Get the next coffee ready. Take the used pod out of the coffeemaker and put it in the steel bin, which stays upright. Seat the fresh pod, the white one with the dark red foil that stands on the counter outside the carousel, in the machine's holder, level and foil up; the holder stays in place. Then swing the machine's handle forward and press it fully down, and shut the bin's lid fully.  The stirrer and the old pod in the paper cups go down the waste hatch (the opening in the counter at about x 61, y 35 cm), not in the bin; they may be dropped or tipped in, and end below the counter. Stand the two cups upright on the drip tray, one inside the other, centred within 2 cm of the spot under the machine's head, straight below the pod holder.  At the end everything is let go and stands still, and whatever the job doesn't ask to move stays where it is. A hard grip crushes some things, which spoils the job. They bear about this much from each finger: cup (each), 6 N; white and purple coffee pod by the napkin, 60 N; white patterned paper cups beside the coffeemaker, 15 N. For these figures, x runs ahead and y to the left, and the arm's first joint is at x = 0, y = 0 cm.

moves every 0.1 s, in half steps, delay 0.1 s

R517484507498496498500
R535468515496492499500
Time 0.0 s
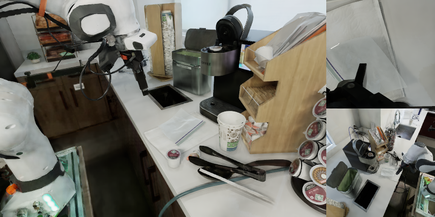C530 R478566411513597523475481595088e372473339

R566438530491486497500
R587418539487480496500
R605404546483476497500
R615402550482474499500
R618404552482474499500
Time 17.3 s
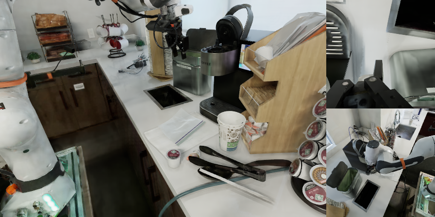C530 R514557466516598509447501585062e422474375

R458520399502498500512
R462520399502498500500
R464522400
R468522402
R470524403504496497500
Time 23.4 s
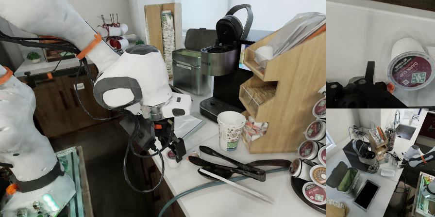C530 R500606365516598508446502584074e402468346

R512518512503502504465
R512512510503502504465
R512508510502502502468
R514506510502502502477
R514506510502502502486
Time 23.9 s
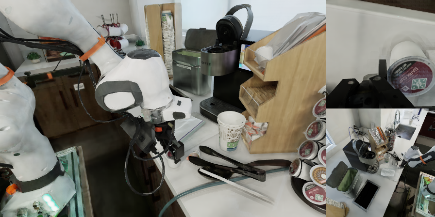C530 R500608365516598509446501584049e404468347

R511506508500500502490
R509506505498500502490
R504506501498500502490
R500506498
R496506499
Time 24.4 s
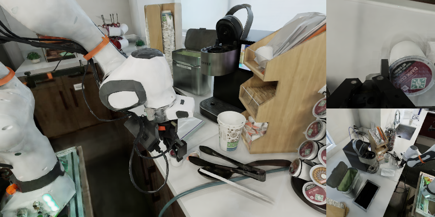C530 R502608366516598509446501584049e406468348

R493506497
R491506497
R491486497
R489466496
R487432494
R487396492
R493400493
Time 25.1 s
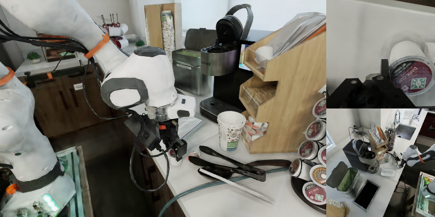C530 R501604366512599509446499584049e403468346

R495416493501502494490
R495444493499502494490
R493466493
R493476493
R495478493
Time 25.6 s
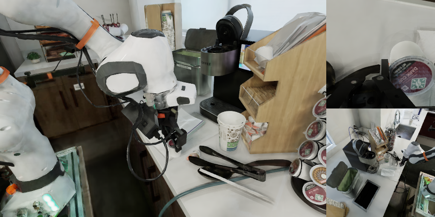C530 R501598366513599510446499584049e396468344

R495478495
R493482497
R494490499
R494496499
hold
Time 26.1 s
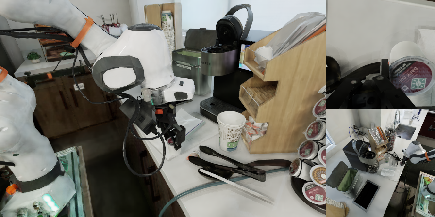C530 R500595365515599509447500585049e393468343

hold
R502504502
R504504501
R504504501
R504504501
R504504501
R504504501
R504502501
R504502501
R504500501
R506500501
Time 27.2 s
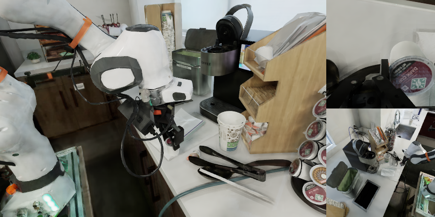C530 R499595365514599509447500585049e393468343

R506498501
R506498501
R515478518
R523460533
R537430557
R543408576
R549390589
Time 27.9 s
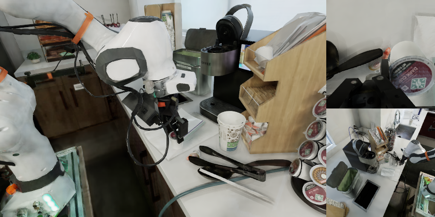C530 R506586373516598508446502584049e393468344

R552382595
R552380595505502503490
R552384595503502506490
R553388593503502506490
R556390594503502506490
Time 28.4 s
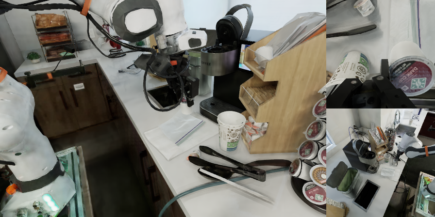C530 R515565388517598508446503584049e395468346

R558390596503502508490
R558390596501502508490
R560390596501502508490
R562390597501502508490
R560396596501502508490
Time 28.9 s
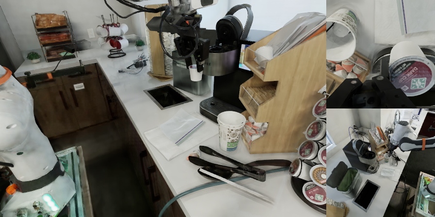C530 R525544405517598509446502584049e404468353

R559402592501502508490
R556420586501502506490
R554436583501502506490
R554456583501502506490
R552468585503502508490
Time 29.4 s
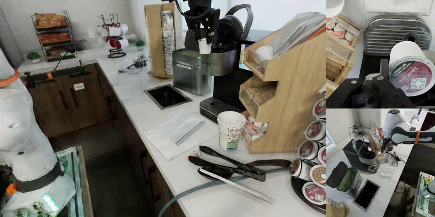C530 R535529420518598508446503584049e416470361

R554480587503502508490
R554490587503502506490
R541494564
R536498559
R529498554501500506490
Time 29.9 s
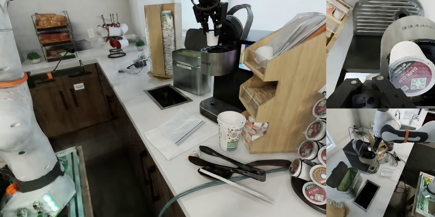C530 R544528433517598508447502585049e428475370

R527496552501500506490
R519496542501500506490
R514502534
R511508529
R506510525
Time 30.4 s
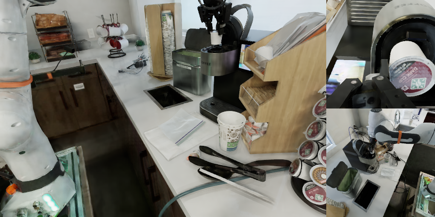C530 R548529440517598508446502584049e434480375

R503510522
R501510520
R499508518
R499508518
R499506518
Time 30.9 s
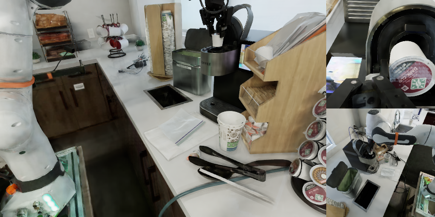C530 R550532442516598508446502584049e437482377

R496504515
R496500511
R493498509
R493496507
R493494507
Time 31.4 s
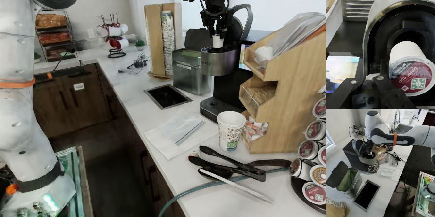C530 R551533444516598507446502584049e438483378

R493496505
R492496503
R494498501
hold
hold
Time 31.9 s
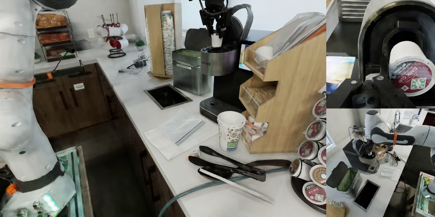C530 R550532445515599509446500584049e438483378

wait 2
R497508496
R495514493
R495522493
R493532495
R493538495
R495540497
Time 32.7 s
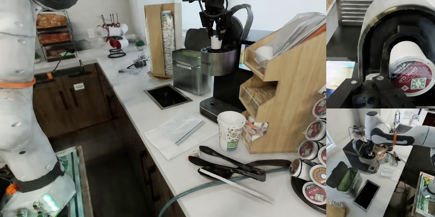C530 R549535444513599508447500585049e438483378

R495536497
R493530497
R493526495
R493522495
R491518495
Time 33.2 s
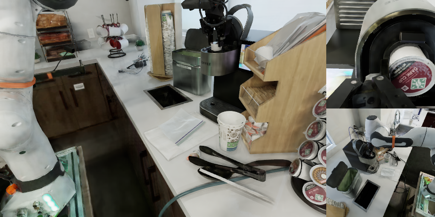C530 R550541444513599508447500585049e438483378

R491516495
R491516495
R491510493503500495515
R489506494503500495515
R489502494503500495515
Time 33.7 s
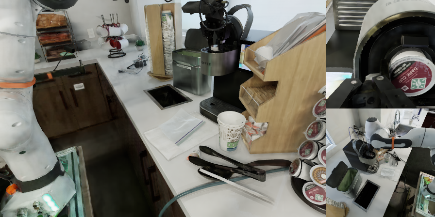C530 R550543444513599508447500585057e438483378

R487500494502500498507
R487500492
R487500494
R487502492
R487508492
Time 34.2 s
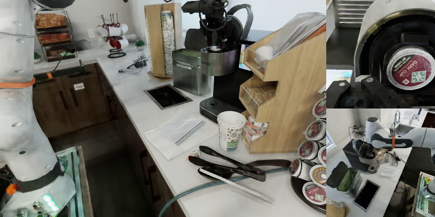C530 R550541444515598509447500585064e437482377

R489514494
R493516497
R500512498
R502506502
R504500501
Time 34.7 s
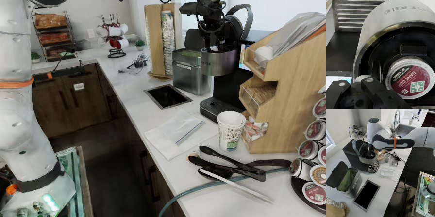C530 R548543443514599509447500585064e435481376

R505498503
R505498503
R504498501
R504498501
R504498501
R504498501
R504498501
R504498501
R504498501
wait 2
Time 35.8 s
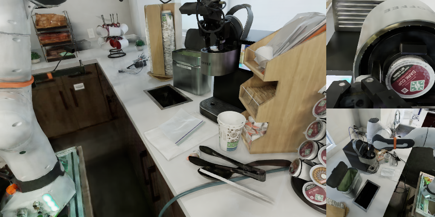C530 R548543444515599509447500585064e435481376

hold
R502504500
hold
hold
hold
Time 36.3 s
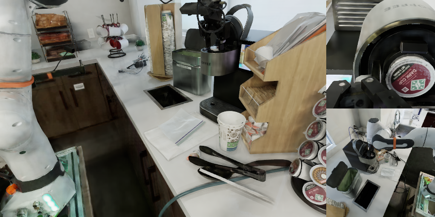C530 R549543444514599509447500585064e436481377

hold
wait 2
R495474497
R493450495500500498500
R498410498507500491460
R500380502511500482460
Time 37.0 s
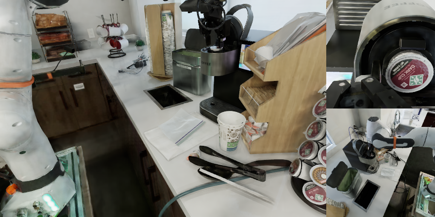C530 R549538444516598510447500585062e435480376

R505362507518500473460
R510354511523500464460
R526364522526500459460
R538382532526500459467
R545418539523500464475
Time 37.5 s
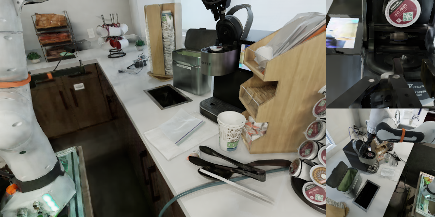C530 R555511447536591522447500585016e431478373

R552444544521500468485
R558466547518500473494
R565476552516500475500
R572482555517500477500
R579480560517500477500
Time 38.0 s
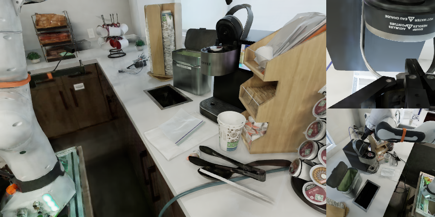C530 R565503454551581531447501585000e432479374

R583484562517498479500
R585488563515498479500
R585504561512498484500
R582514556510498488500
R566514544509498492500
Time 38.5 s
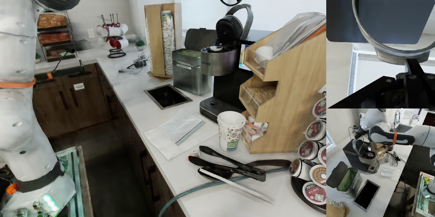C530 R578503463558573535447501585000e440485380

R559514537507500495500
R551510528505500495500
R547518525506500497500
R542526522
R535522517
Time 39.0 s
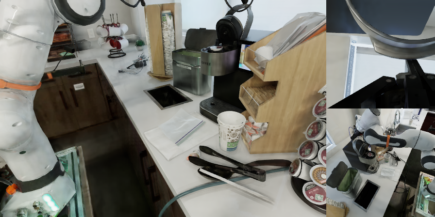C530 R586507469560571536447502585000e448494385

R526514512
R520510509
R515510506
R515510506
R513510504
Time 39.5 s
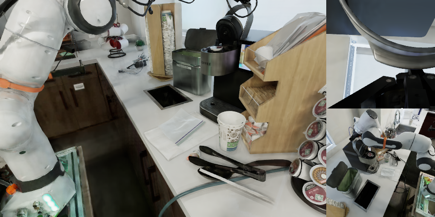C530 R588510470560571536447502585000e452499387

R511506502
R506502501
R504498499
R502498498
hold
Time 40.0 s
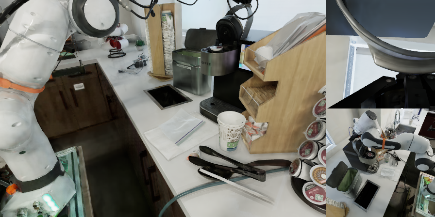C530 R589510471560571536447501585000e453500388

hold
hold
hold
hold
hold
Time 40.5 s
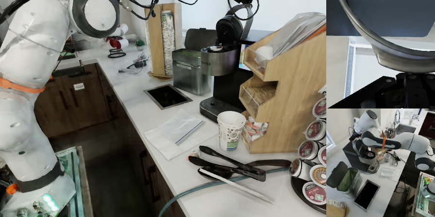C530 R590510471560571538447499585000e453500387

R489498494496498503500
R477496485493498507500
R466494479492498511500
R459492474490498514500
R451490469488498516500
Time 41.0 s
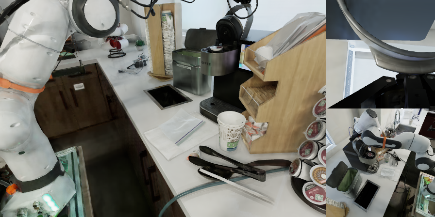C530 R587509470557573537447499585000e452499387

R444492464487498518500
R435494458485498521500
R430494454483498521500
R421496448481498523500
R414498443480500526500
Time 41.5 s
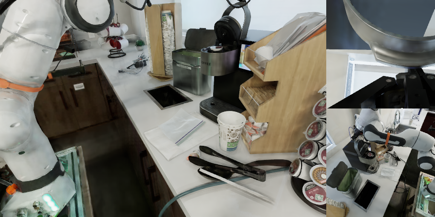C530 R578506464548581532447499585000e450495385

R409506440478500528500
R407510436476500530500
R409516436476500528500
R411520435476500528500
R415526437479500524500
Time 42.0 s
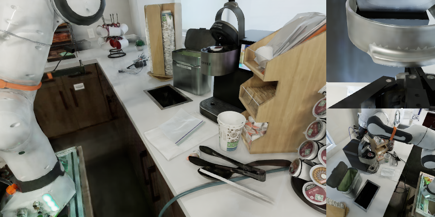C530 R564506456534591524446498584000e446491383

R417532436481500519500
R417540436484500515500
R414548433486500512500
R414560433487500508500
R419566436490500502500
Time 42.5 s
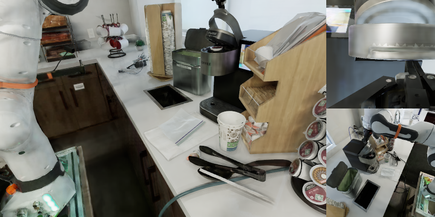C530 R553512449524595519446497584000e439484378

R424574441491500497500
R426582443493500497500
R431582446493500497500
R439576449495500495500
R448564454497500494500
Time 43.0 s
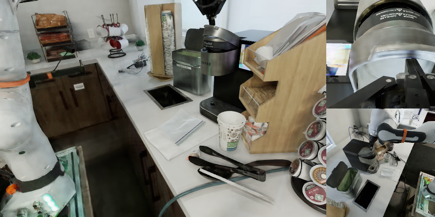C530 R544524443522596517446498584000e428476371

R459544462497500492500
R466536467497500492500
R473530472497500492500
R480530475497500492500
R484528476497500492500
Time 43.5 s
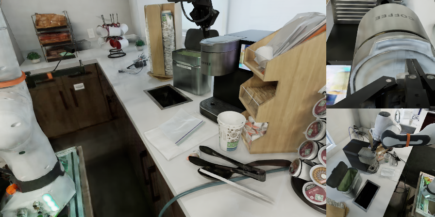C530 R539531440522596517446498584000e422473367

R489526480497500492500
R491524481497500492500
R491522483497500492500
R493520483497500492500
R493518483497500494500
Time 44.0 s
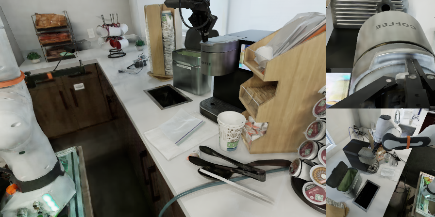C530 R538533440523596517446498584000e421472367

R493518483497500494500
R494518485497500494500
R493518483497500494500
R494518485495500495500
R494518485
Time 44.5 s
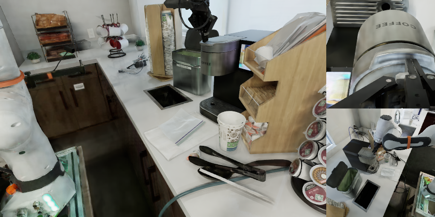C530 R538533440524596517446498584000e420472366

R494518485
R494518485
R494516487
R496516488
R496516490
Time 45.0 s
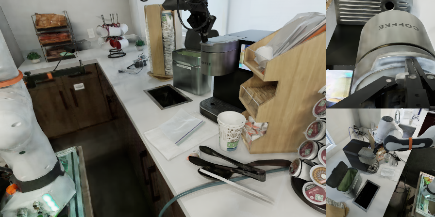C530 R538534439526595516446501584000e418471365

R499516492
R499516494
R499516494
R499516494
R499516494
R499516494
R499516494
R499516494
R499516494
R496490501
R495464507
R501442530502498500500
R507420556505496495500
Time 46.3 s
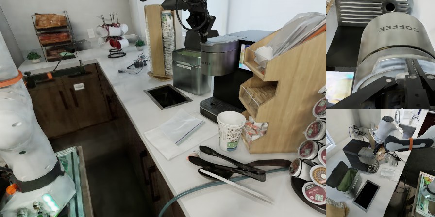C530 R537533438526595515446501584000e418471365

R521420582511494490500
R530432599512494486500
R540452609514494486500
R551464615516494483500
R555470619517492481500
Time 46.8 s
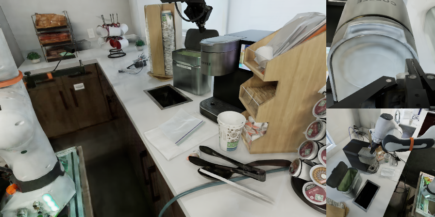C530 R538526451532592522443501582000e420472368

R557470618517492481500
R557468616517492481500
R555466617519492481500
R555464617519492481500
R555464617519492481500
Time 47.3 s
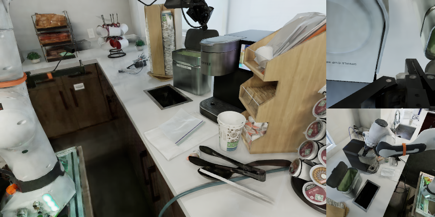C530 R545526469540586531438500579000e425475374

R555464617519492481500
R555464617519492481500
R555466617517494481500
R555466615517494479500
R555468617519494481500
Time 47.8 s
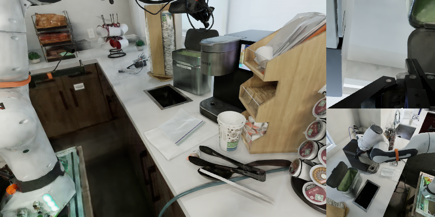C530 R550526486547578540434501575000e431481381

R555468617519496481500
R557470614520498483500
R557470614520498483500
R557472614520500483500
R556472612520500483500
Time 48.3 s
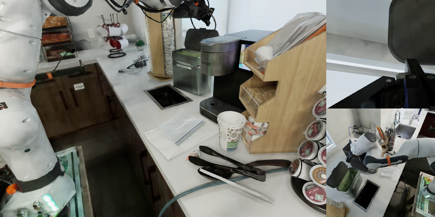C530 R555526504553570548432501573000e438489390

R557480602518502485500
R558486594516502485500
R561498575514502488500
R560506561511502490500
R558510545509504492500
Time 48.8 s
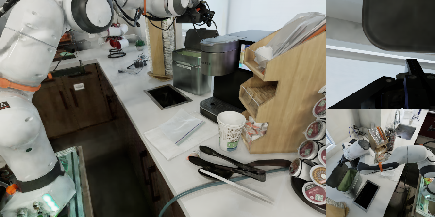C530 R560530518556564553431501573000e444501399

R554510536509504492500
R547504529507504495500
R540500524507504495500
R535498519506504497500
R530498513506502497500
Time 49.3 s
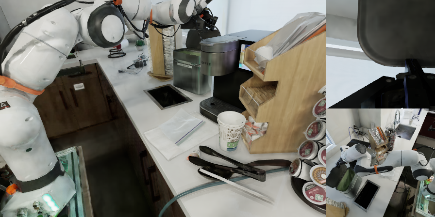C530 R566535523558562554431501573000e448511404

R526494510
R521490505
R509486492497502505500
R495486483492502511500
R485488472488502516500
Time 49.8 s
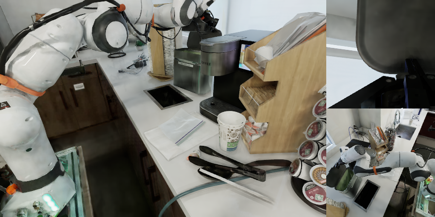C530 R566537523557563553432501573000e449513405

R476486465487502518500
R465486457485502519500
R454490451485502521500
R445498446485502521500
R442502444487502518500
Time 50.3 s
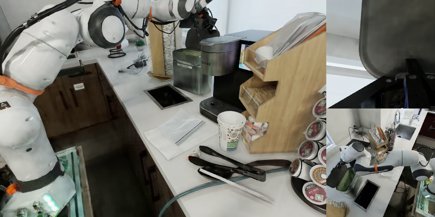C530 R560539518551573545432502573000e446507403

R445502448491502518500
R459498458494502513500
R463494461494502511500
R466490467496502511500
R469488471496502511500
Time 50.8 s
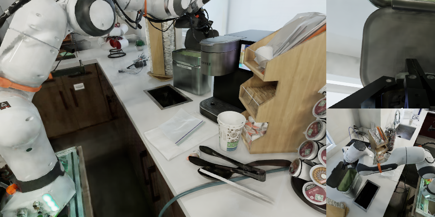C530 R555542513547578542432502573000e443500399

R471486472497502509500
R472486476497502509500
R474486476499502508500
R474484478499502508500
R479482481499502508500
